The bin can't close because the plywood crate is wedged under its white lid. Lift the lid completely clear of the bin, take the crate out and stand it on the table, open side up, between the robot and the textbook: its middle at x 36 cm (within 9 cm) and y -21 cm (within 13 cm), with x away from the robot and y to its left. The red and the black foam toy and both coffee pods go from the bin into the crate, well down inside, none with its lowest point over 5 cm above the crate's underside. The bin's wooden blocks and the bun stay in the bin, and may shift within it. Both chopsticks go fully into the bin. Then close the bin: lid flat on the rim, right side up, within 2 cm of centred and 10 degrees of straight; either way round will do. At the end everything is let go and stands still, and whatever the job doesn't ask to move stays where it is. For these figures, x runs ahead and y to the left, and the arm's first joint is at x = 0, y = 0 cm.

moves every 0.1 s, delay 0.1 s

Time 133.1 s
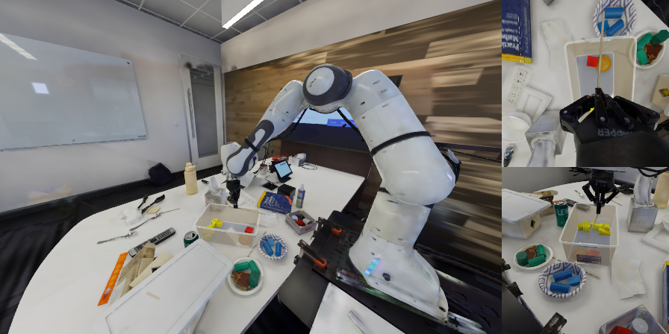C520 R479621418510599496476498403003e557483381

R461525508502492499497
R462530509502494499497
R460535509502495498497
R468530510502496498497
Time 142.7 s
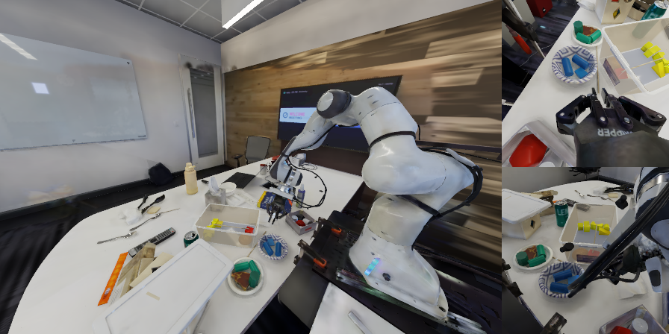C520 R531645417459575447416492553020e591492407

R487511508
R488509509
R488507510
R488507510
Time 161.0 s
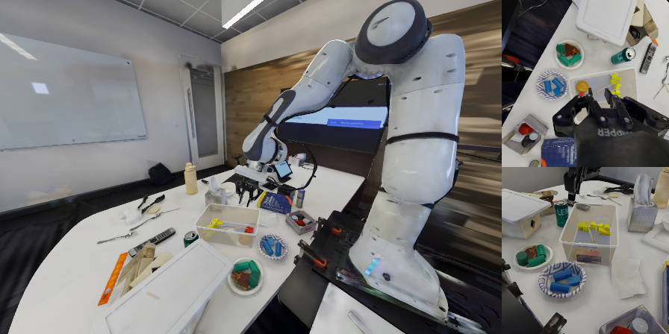C520 R494600396475595481407482533035e578458360

R503499497
R501499498
hold
hold
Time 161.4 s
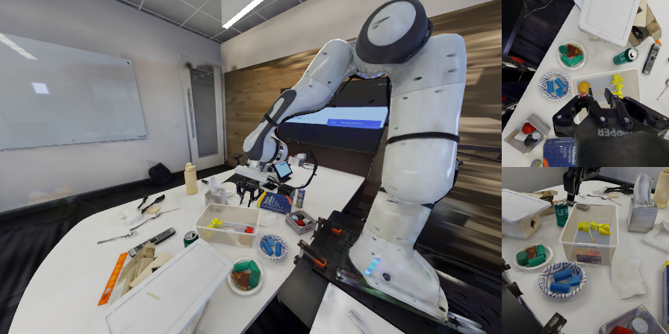C520 R494600395477595480407484533035e578458360

hold
R500496492505494498500
R500491484509487497500
R498487475513482496500
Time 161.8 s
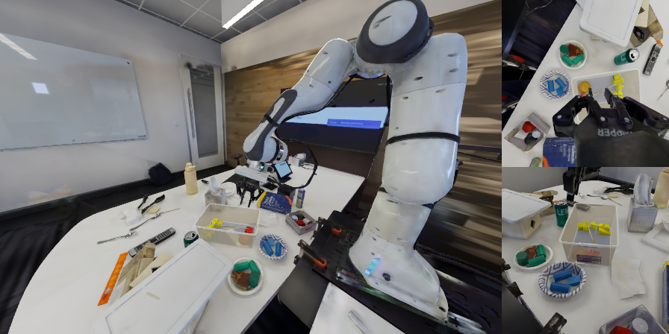C520 R495600394480596482405485528035e579457358

R497484470515480496500
R497484470517480496500
R497486471518480497500
R497488472518480498500
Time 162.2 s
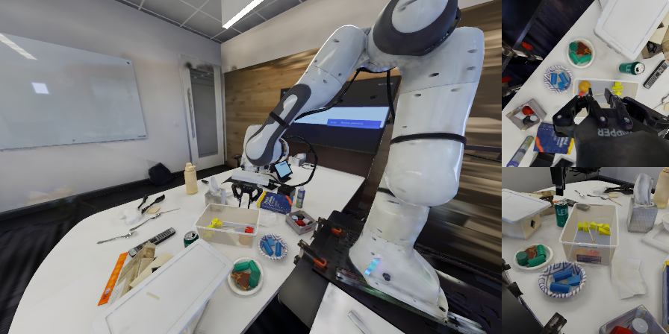C520 R494596384489599494401489504035e581455352

R495491472518480499500
R493492472517479500500
R491494470517479500500
R489495469516479501500
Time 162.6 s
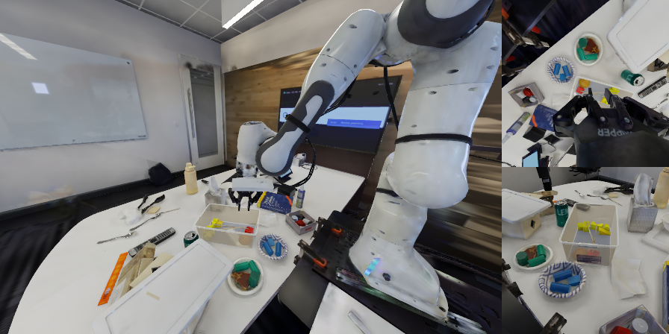C520 R494593376494599511402496481035e583453346

R488496468515479501500
R487497467515478501500
R487497466514478500500
R488498465514477499500
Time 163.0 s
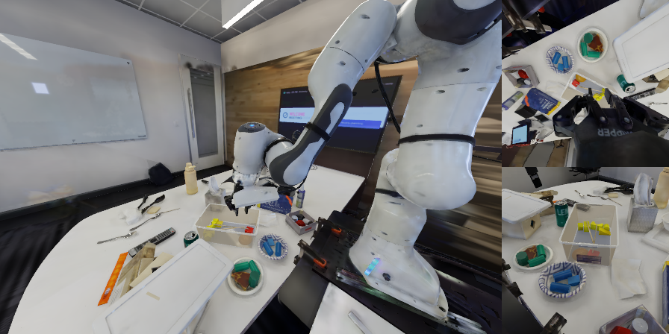C520 R491592367490596527408502460035e584453342

R488498465514477498500
R488498465515477498500
R487499465515477498500
R486499466514477498500
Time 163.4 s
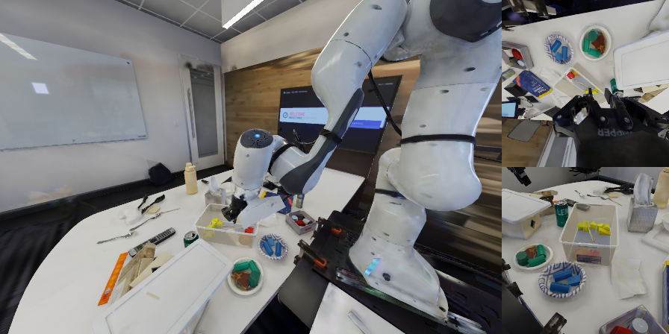C520 R490591359485590540420512441035e584452340

R484500466514477497500
R483502466513477497500
R483504465513477497500
R483507464513476496500
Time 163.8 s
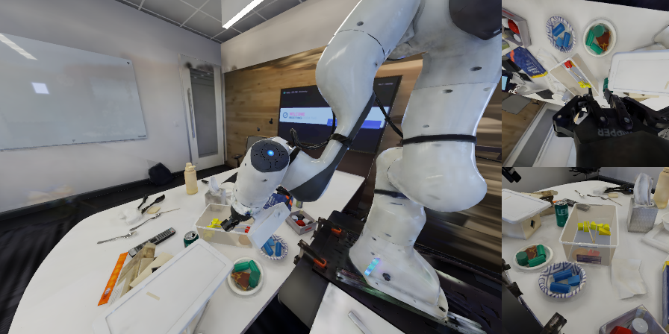C520 R487589351476583550436525427035e583453337

R483510464513476495500
R484512464513477495500
R484514463513477495500
R484516463513477495500
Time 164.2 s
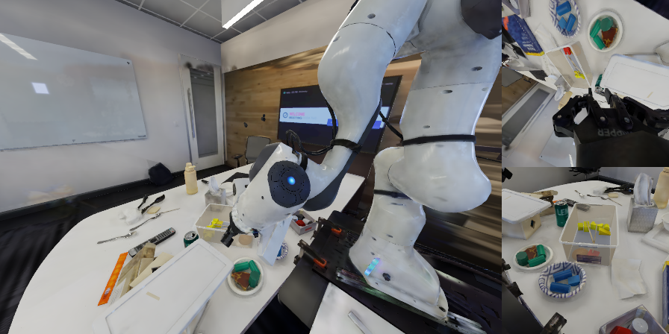C520 R485589344466575557455540420035e580453335

R485517463513477494500
R486518463513477494500
R486519463514477494500
R487521463515477493500
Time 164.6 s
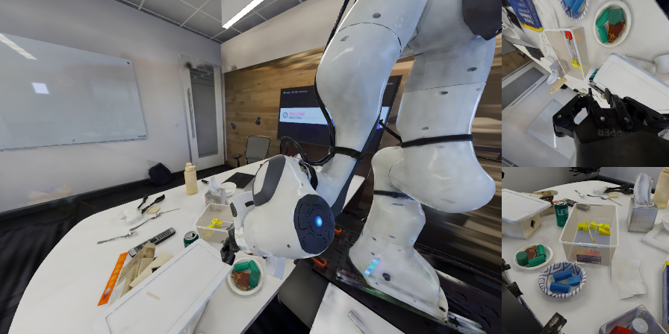C520 R482591337454566560473554420035e575455334

R488522463516477492500
R488525463517478492500
R489526463518478492500
R489529463518479492500
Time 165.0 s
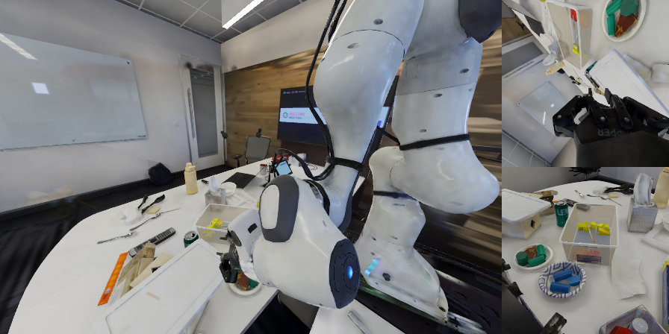C520 R479593330443556560490568428035e569458331

R490532463519480491500
R491535464520481492500
R491538464521481492500
R492544464522482492500
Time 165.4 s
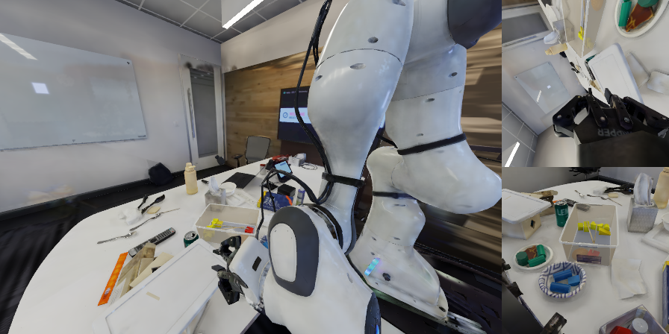C520 R476597322432544559504582443035e560464328

R492548465523483492500
R492555466523485493500
R493557468523488494500
R495552474518492494500
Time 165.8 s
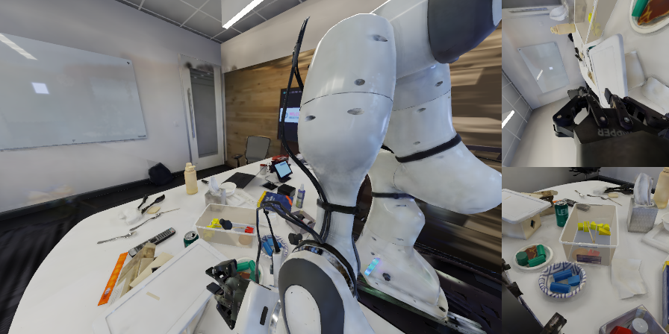C520 R473604314423531555511593464035e550474322

R497550478515494494500
R497546483513496494500
R497541486511497495500
R499538488510498495500
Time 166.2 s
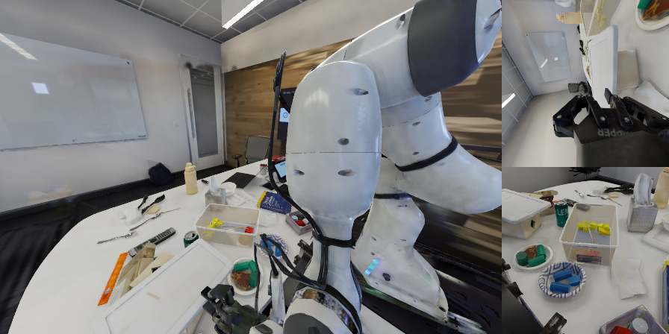C520 R472613309419524554512596476035e542485315

R501535489508499494500
R502533490507499494500
R502531491507499494500
R502529492507499494500
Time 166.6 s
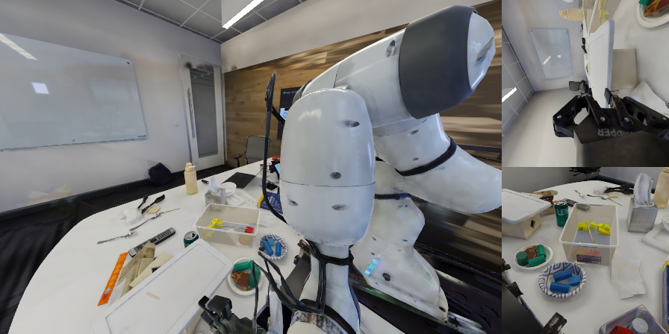C520 R471617307418520554512598481035e539491312

R503529492507499494500
R504529492506499494500
R505526494505500494500
R505524495504500494500
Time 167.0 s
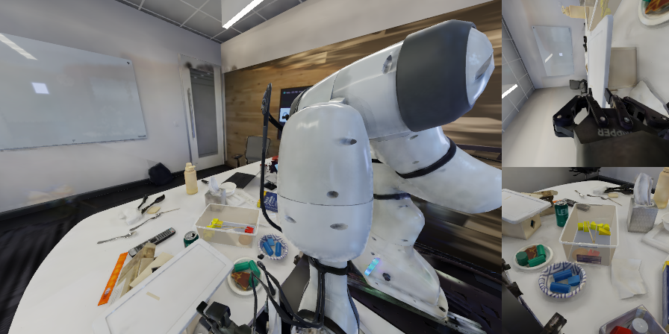C520 R470619305418518554512598485035e538494310

R505521497504501494500
R505520497504501494500
R506520497503501494500
R506520497503501494500
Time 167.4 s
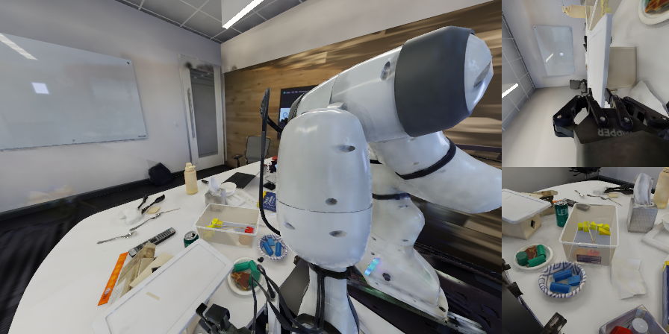C520 R470620305418518554512598486035e538496310

R506518498502501494500
R505514499501501496500
R503508499500501497500
R502503499
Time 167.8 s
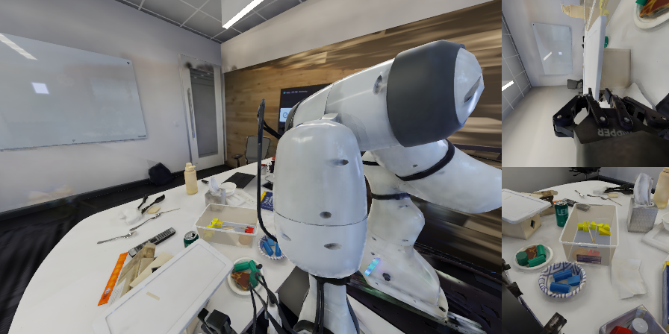C520 R471625305418519554516598489035e536498309

hold
R501499500
R501499500
hold
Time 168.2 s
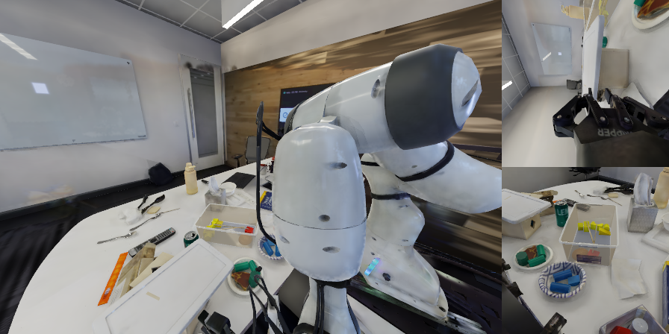C520 R471625304419520555516598489035e536499309

R501498501
R500498502
R500497502
R500497502
R500497502
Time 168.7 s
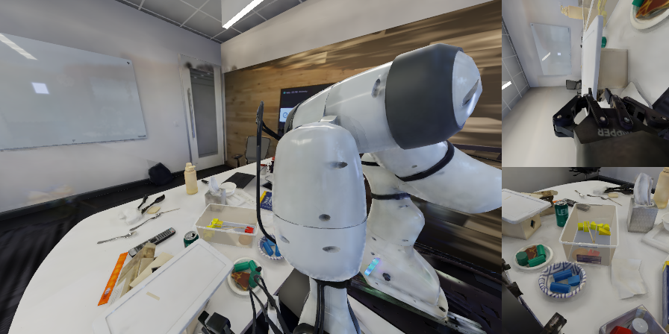C520 R471625304419521555517598488035e536499309

R501498502
R501499502
R502500502
R502500501
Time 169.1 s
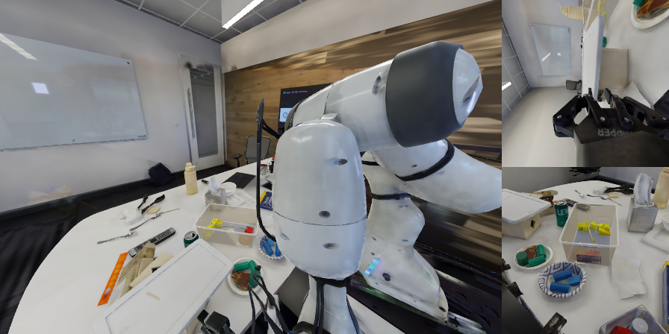C520 R471625305419521555517598488035e536498309

hold
hold
hold
hold
